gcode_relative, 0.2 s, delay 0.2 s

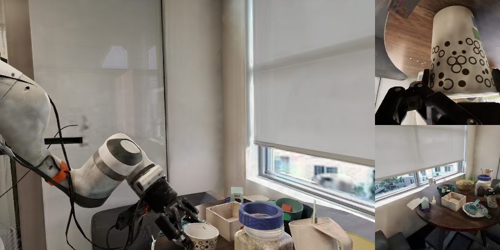R 453 -12 87, 46 -57 -68, 77 64 -2, 81. Camera 162 -555 412, 44 89 -7, 89 -45 -2

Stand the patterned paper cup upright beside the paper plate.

G91 G1 X-0.6 Y0.5 Z0.0 A0.0 B0.0 C0.0 S81.7
